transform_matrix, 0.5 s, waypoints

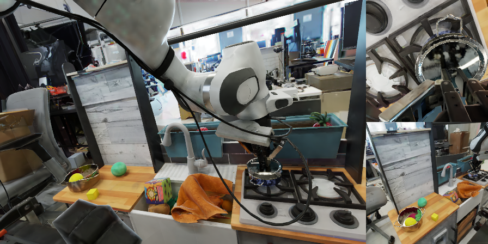R 697 -378 97, 19 -11 -98, 42 91 -2, 16. Camera 184 -382 411, 86 41 -30, 37 -91 -19
matrix: -0.885 0.424 0.192 0.697 0.410 0.906 -0.108 -0.378 -0.220 -0.017 -0.975 0.097; gripper: 0.016

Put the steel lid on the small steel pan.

matrix: -0.884 0.423 0.197 0.701 0.414 0.906 -0.088 -0.376 -0.216 0.004 -0.976 0.085; gripper: 0.000
